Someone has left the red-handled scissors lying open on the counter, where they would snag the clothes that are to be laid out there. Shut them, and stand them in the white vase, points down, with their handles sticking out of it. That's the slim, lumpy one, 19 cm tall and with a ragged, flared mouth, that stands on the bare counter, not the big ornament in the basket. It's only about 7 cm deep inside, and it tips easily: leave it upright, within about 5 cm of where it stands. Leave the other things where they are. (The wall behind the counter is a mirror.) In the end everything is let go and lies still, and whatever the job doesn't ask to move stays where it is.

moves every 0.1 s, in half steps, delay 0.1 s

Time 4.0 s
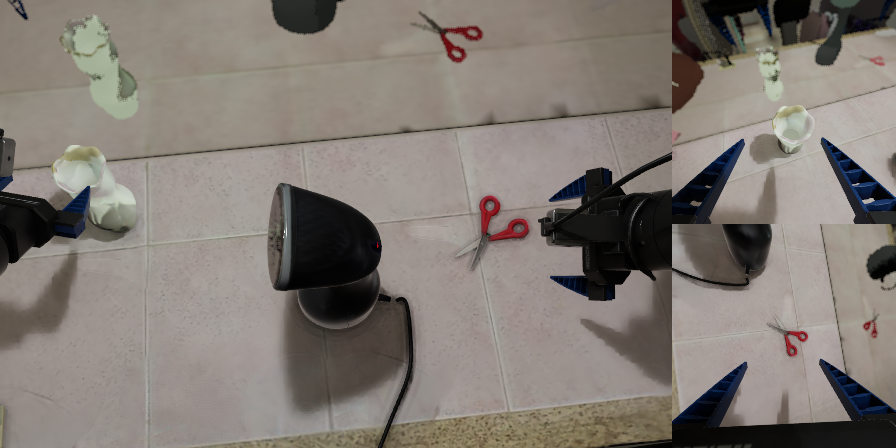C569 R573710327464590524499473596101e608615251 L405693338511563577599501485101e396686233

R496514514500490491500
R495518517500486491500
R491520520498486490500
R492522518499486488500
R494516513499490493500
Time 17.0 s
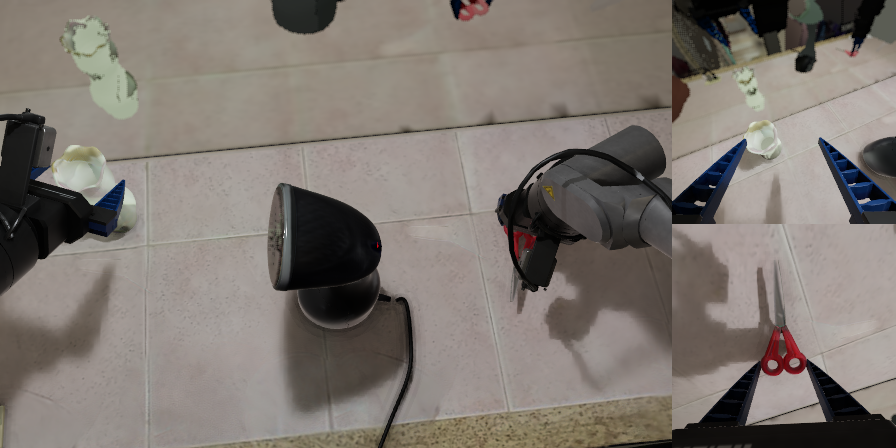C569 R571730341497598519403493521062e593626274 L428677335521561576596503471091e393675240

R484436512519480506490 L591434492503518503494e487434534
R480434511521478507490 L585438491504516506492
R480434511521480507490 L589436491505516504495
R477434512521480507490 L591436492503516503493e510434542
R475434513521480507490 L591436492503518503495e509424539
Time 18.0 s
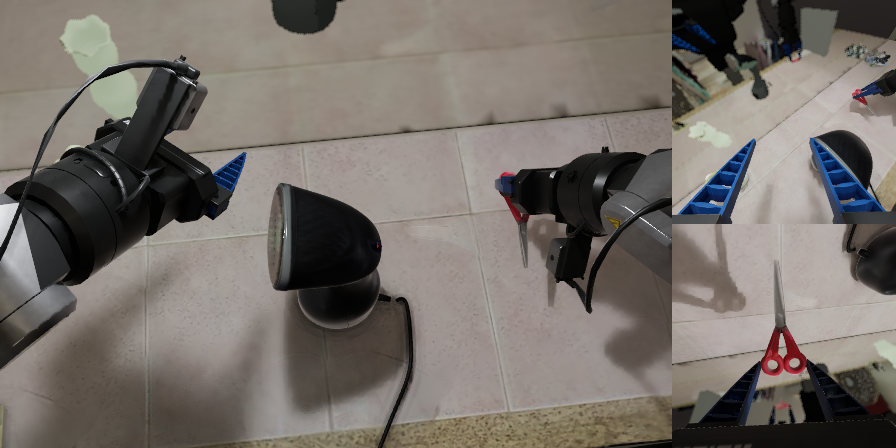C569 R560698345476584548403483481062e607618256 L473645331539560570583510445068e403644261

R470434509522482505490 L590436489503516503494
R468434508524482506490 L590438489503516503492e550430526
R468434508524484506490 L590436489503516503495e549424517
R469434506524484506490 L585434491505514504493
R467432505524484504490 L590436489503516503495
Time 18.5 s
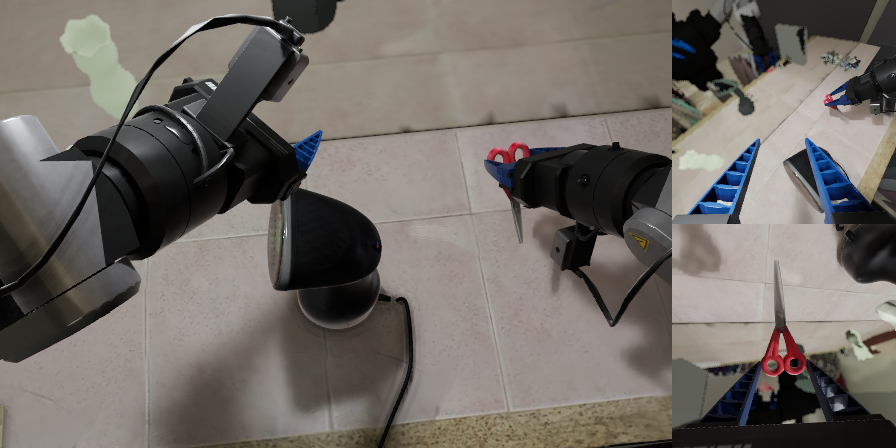C569 R552682347464572559408485463062e612619249 L496629329547559565574514434056e416627266

R467434501524484504490 L590438489503516503492
R465434500526484505490 L588438489503516503494e563430497
R471448500522488505490 L570450489501514503492e545434487
R478460499515492505490 L550460496504508502495
R489480500508496501490 L525482498
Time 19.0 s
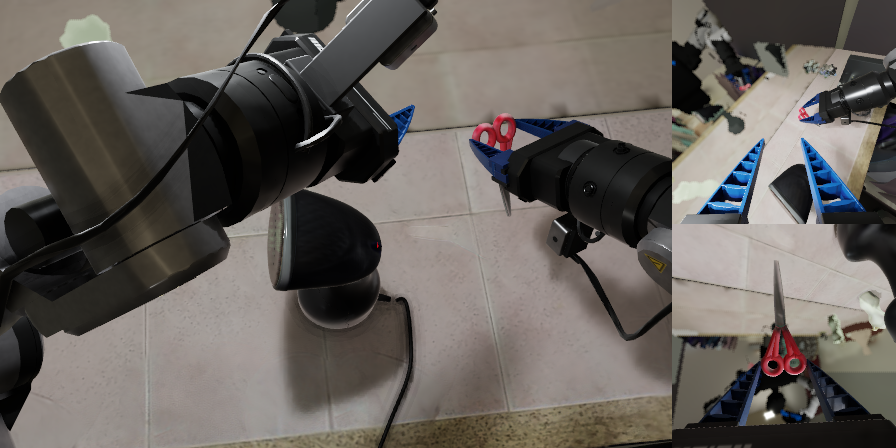C569 R546670347455559567413489451062e614620245 L513616327553559561566516427046e428616268

R497490501 L510494498
hold
hold
hold
hold
hold
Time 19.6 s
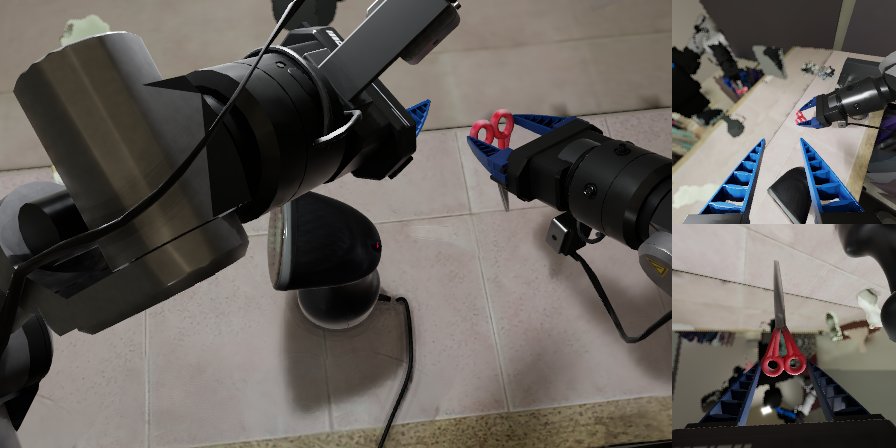C569 R545670347455559567414490451062e614620244 L513616327553559561566517427046e430615267

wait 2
R494498499502498501490e500500500
R481490498505492502490e500500500
R461482494513486506490e499498502
R445472491518482508490e499498502
R434464486525476509490e498498504
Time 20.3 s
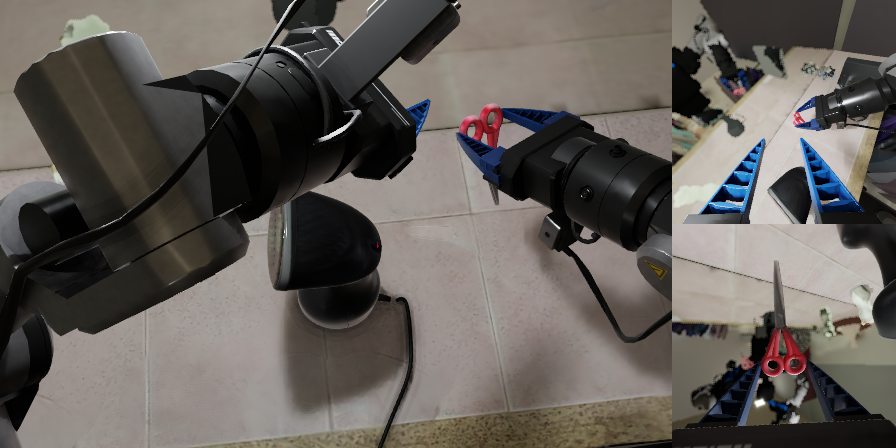C569 R539665346447551568419491442062e614620244 L513616327553559561566517427046e430615267

R427452481530476511490e497498503
R429446477534478513490e497496501
R433436475540478513490e497496503
R443432475540482513490e497496503
R453430473540488513490e497494503
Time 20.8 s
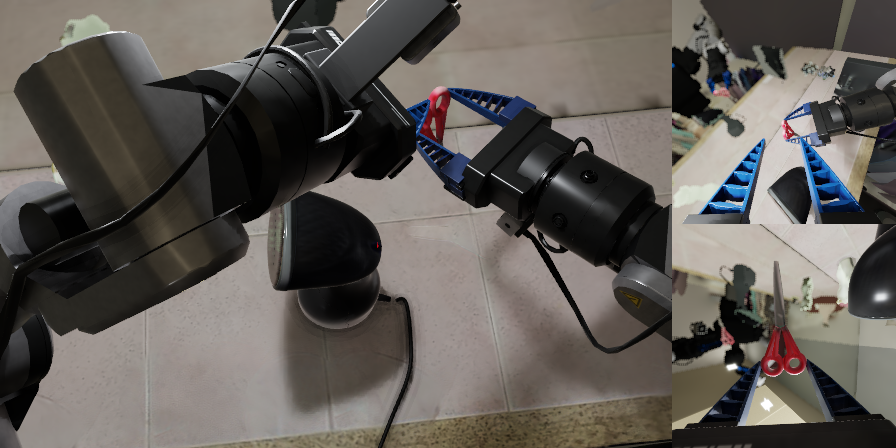C569 R522649341429520567432506427062e614619245 L513616327553559561566517427046e430615267

R466426474542494514490e497496501
R480430476539500515490e497496501
R494436480536504514490e497496501
R501444483530506511490e497496501
R506450485526508509490e497496501
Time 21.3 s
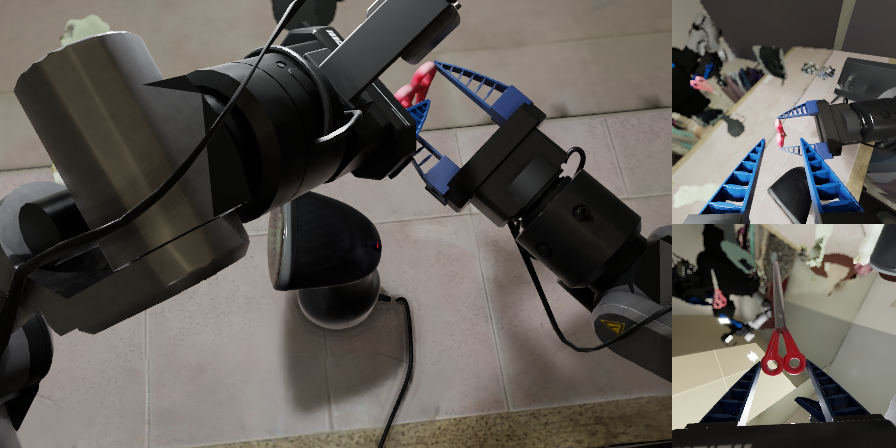C569 R518630336429487570430523433062e613618245 L513616327553559561566517427046e430615267

R509462489523508508490e497498501
R509474491515506506490e499498502
R504488495507504503490e500498500
R500496496e500500500
hold
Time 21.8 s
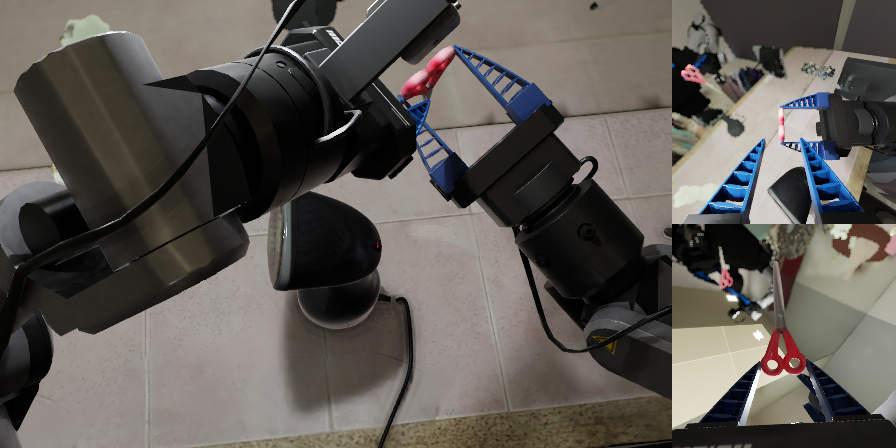C569 R520623335434475571425528440062e613618245 L513616327553559561566517427046e431615268

hold
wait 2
L512516516500500500494
L523528528500502500494
L519526521
L513518519e500492496
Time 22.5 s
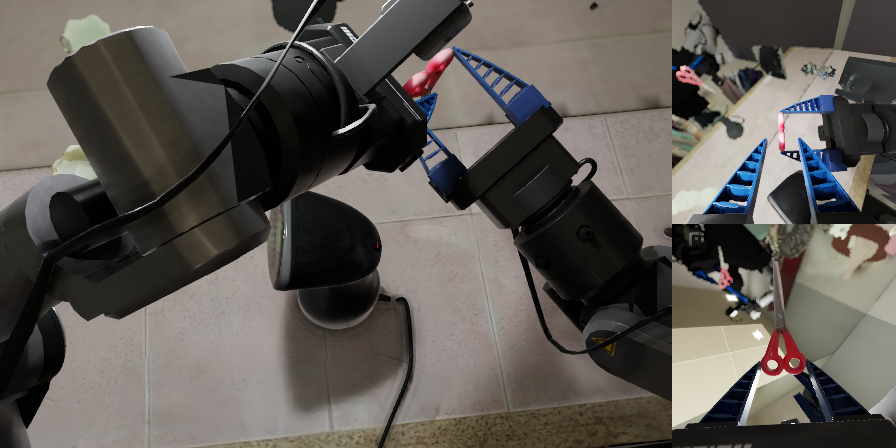C569 R520624334434475571425528440062e613618245 L517620331554559560565517426040e432616268

L515516520e499488493
L509516519
L510514513
L511512509
L509510510500500500494
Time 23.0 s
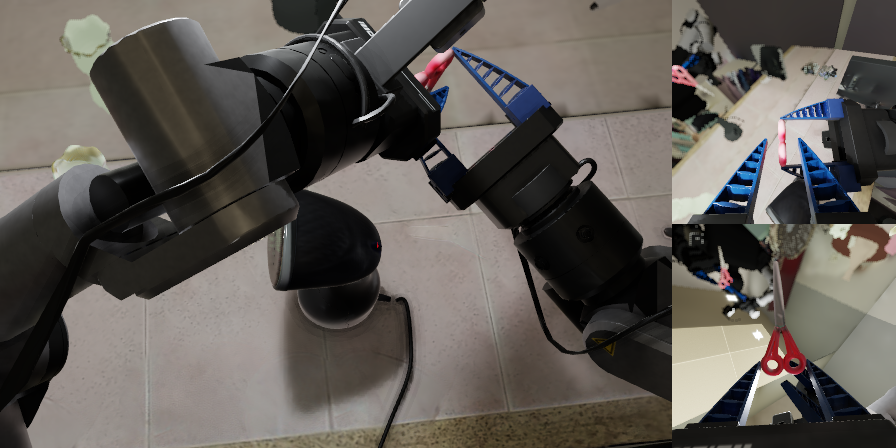C569 R520624334434475571425528440062e613618245 L520623334554559561565517426040e434615269

L507508510500500500494
L508508508
L508508508
L506508507e499496497
L502506505499500497465e495494496
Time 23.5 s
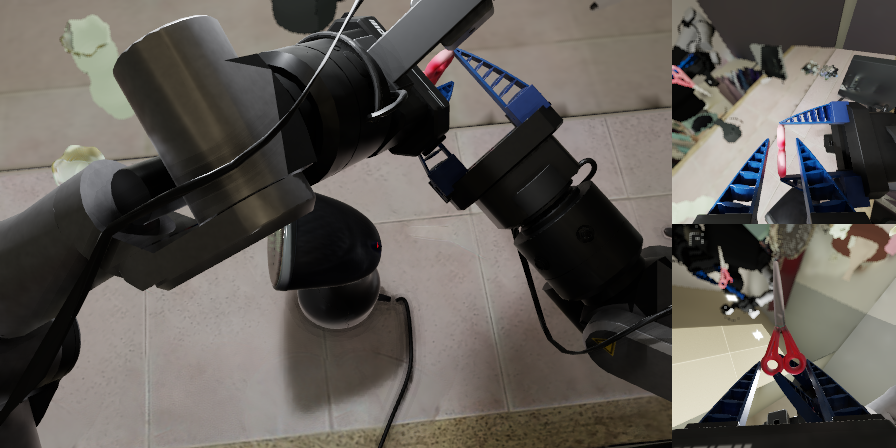C569 R520624334434475571425528440062e613618245 L522625336554559561565517426027e435616269

L499500502499500497465
L500498500500500500480
L501500498500500500493
L500500500500500500493
L500500500500500500493
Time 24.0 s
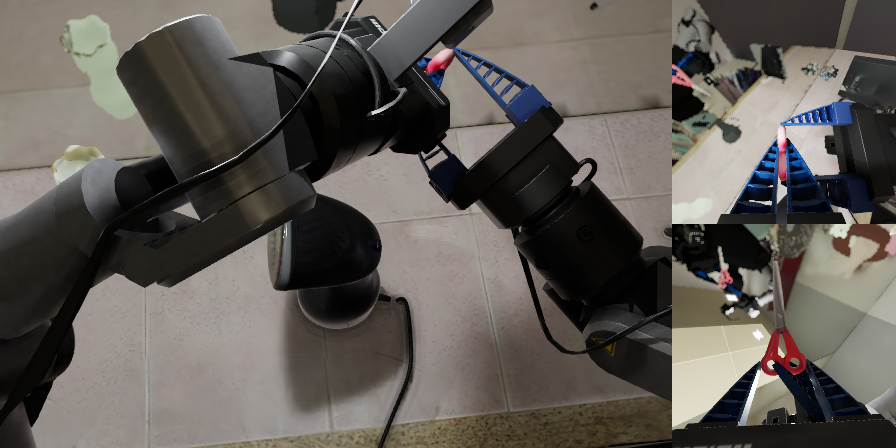C569 R520624334434475571425528440062e613618245 L522625336554559561565517426008e435615269

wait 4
R499500502500500500521
R499500502500500500521
R500500500500500500518
hold
hold
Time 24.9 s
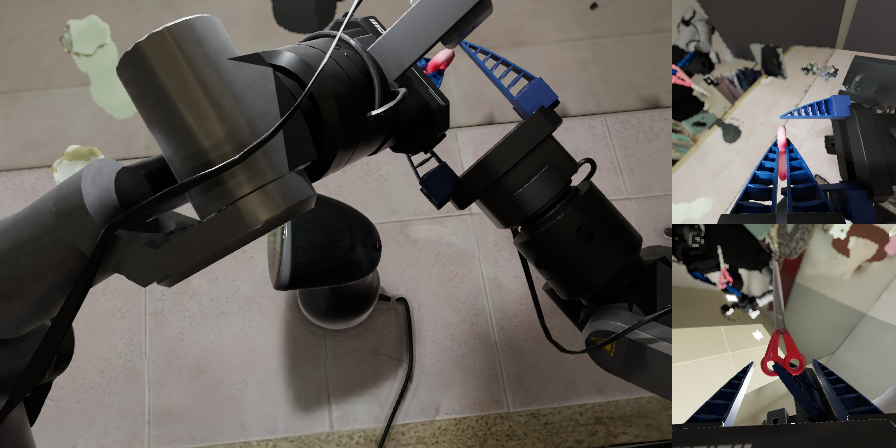C569 R520624334434475571425528440082e614619244 L522625336554559561565517426008e435615269

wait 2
R509492495
R518484488
R531468479
R539458471
R546450470
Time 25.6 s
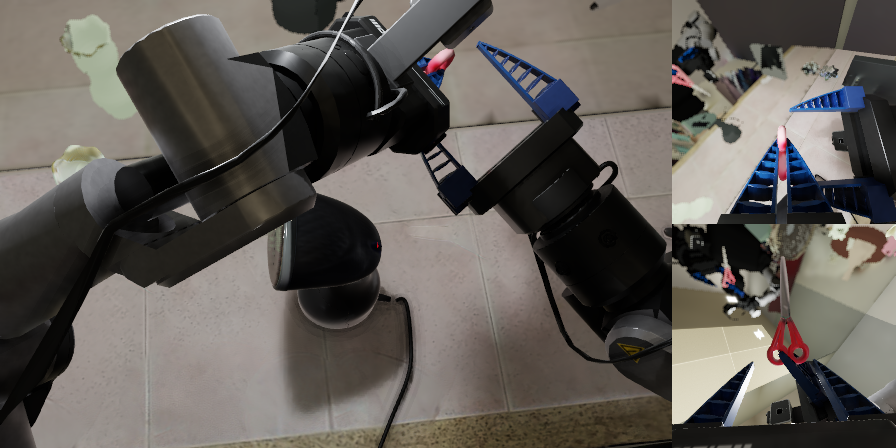C569 R525620331433477571426528439082e618625237 L522625336554559561565517426008e435615269

R546450470
R530462482
R510484493
hold
hold
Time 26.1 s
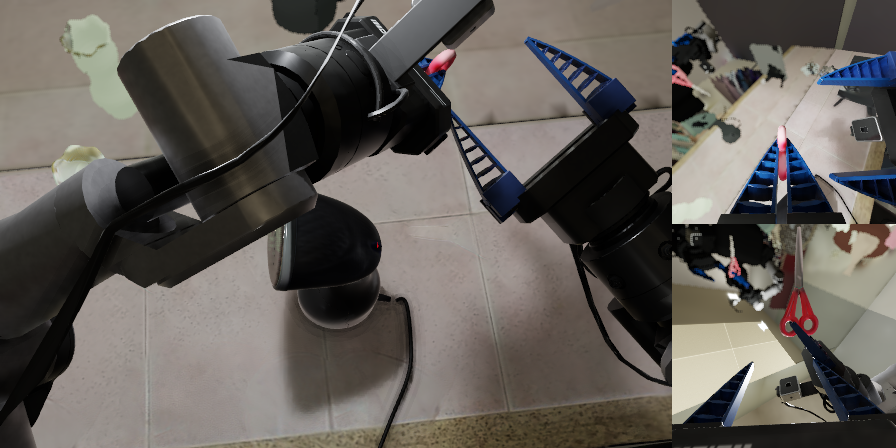C569 R531614327434475571425528440083e622635229 L521625337553559561566516427008e431615268

hold
L474510515497492501493e490500498
L403538551488468501493e466502494
L308576588477438503493e435504484
L221606598470414504493e411506474
L314570555481446503493e443506481
L291574532481440503493e439508475
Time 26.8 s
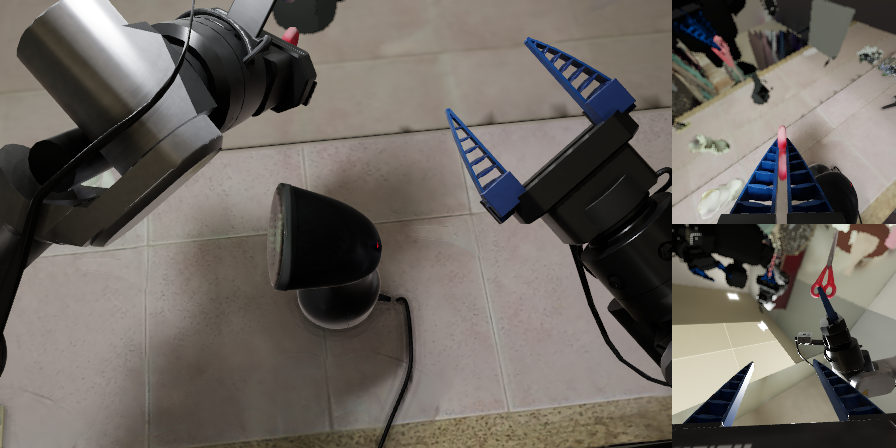C569 R531614327434475571425528440083e622635229 L477642354521570568592509463008e420616264

L219600513477416498493e421508461
L278576507482438501493e439508469
L315566479484446502493e454508471
L307566463485440500493e452506466
L323558461486448502493e455508467
